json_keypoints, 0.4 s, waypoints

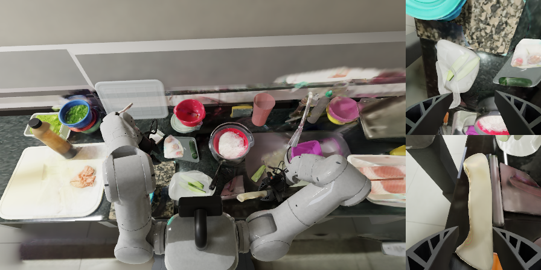R 207 -292 96, -22 57 -79, 98 14 -17, 39. L 343 186 252, -5 -40 -92, 97 18 -13, 61. Camera -86 -5 1136, 52 -1 -85, -2 -100 0
{"right": {"points": [232.8, -360.7, 190.7, 178.0, -296.1, 100.8, 235.3, -287.8, 91.0]}, "left": {"points": [348.9, 234.4, 362.3, 382.7, 193.9, 247.2, 304.0, 179.1, 257.7]}}

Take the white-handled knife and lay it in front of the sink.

{"right": {"points": [179.7, -406.0, 146.6, 168.0, -337.3, 48.4, 188.0, -337.4, 48.0]}, "left": {"points": [348.9, 234.6, 362.3, 383.2, 194.2, 247.2, 303.6, 179.2, 257.7]}}
